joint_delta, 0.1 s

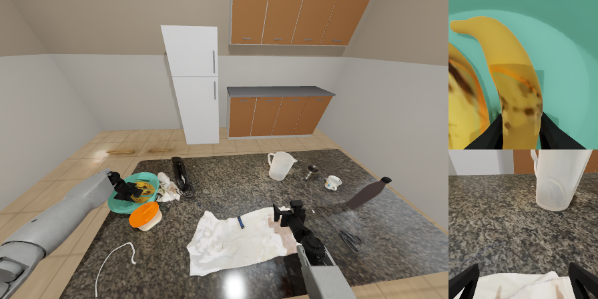R joints 30 -4 -4 125 -5 -27 0, 449 -259 119, 93 -1 -37, -1 -100 1, 90. L joints 27 60 -36 -65 -21 -22 73, 560 573 29, 2 -15 -99, -96 26 -6, 33. Torso joints -275. Base. Camera 154 59 743, 77 -3 -64, -3 -100 1

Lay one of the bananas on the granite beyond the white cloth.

R500500500500500500500499 L500500500499499500500496
